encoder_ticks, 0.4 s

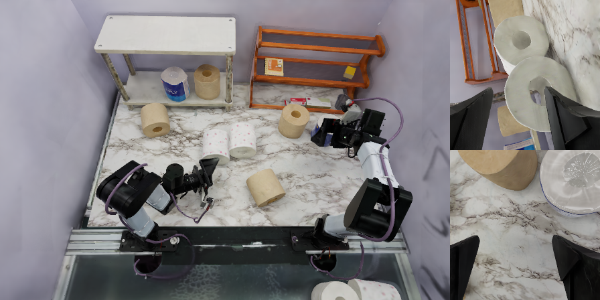R joints -22 80 55 -25 -33 -9, 347 -346 141, 70 30 -64, 13 -94 -30, 90. L joints -32 95 8 72 33 102, 261 71 83, 40 -89 -23, -4 23 -97, 64. Camera -159 39 958, 49 -1 -87, -1 -100 0
1800,2954,2676,1767,1674,1940,90,1689,3133,2139,2867,2428,3208,64

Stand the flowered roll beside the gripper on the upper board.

1800,2954,2676,1767,1674,1940,90,1692,3149,2134,2903,2437,3206,64
